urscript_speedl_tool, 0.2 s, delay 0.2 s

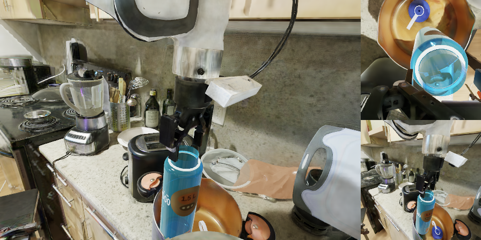R 33 217 332, 1 100 0, -65 1 -76, 81. Camera 658, 4 39 92, 100 -9 0

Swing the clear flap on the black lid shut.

speedl(in_tool([-0.211, -0.016, -0.094, 0.01, 0.02, -0.03]), a=5)
rq_move(17)
